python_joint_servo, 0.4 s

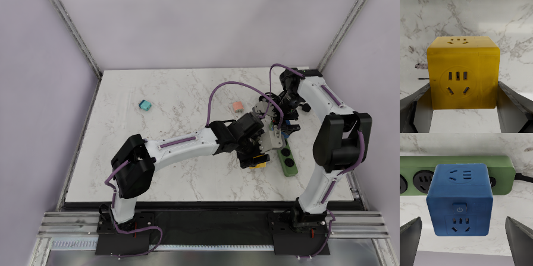R joints 3 111 93 -74 -6 -92, 361 -297 104, -3 12 -99, 99 11 -2, 85. L joints -62 114 92 -29 14 21, 212 -155 124, 7 -66 -75, -100 -6 -4, 58. Camera -111 15 855, 50 3 -87, 1 -100 -3
right.servo_j([0.045, 1.933, 1.621, -1.291, -0.108, -1.611])
right.gripper.move(0.085)
left.servo_j([-1.075, 1.985, 1.611, -0.502, 0.253, 0.366])
left.gripper.move(0.058)

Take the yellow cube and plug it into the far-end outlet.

right.servo_j([0.009, 1.891, 1.689, -1.329, -0.227, -1.302])
left.servo_j([-1.022, 1.847, 1.291, 0.017, 0.121, 0.125])
left.gripper.move(0.018)
